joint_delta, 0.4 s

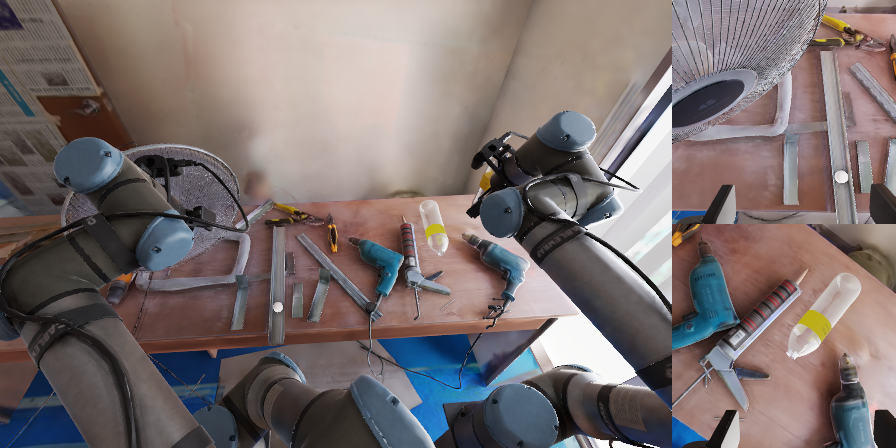R joints -76 -67 -111 -69 86 -25, 446 -352 382, 43 3 -90, 55 -80 23, 88. L joints -46 -54 -110 -86 71 40, 372 363 427, 48 -1 -88, 1 -100 2, 88. Camera -129 59 929, 70 -4 -71, -7 -100 -1

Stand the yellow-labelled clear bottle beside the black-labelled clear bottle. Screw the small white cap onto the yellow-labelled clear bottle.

R485426501566508257500
